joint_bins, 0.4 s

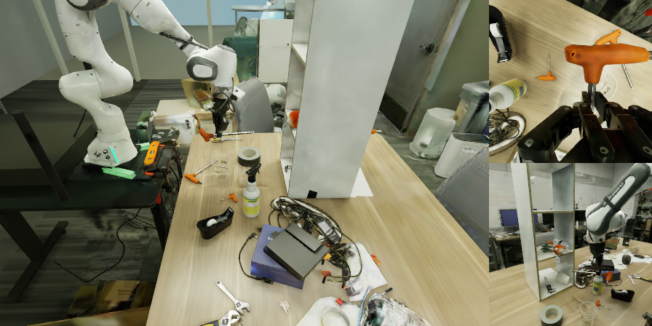R joints -57 4 56 -138 -7 132 -22, 458 -18 301, -12 -6 -99, -44 90 0, 11. Camera 579 -1000 872, -1 80 -59, 100 1 0

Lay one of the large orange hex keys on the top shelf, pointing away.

136 110 123 157 143 86 127 1
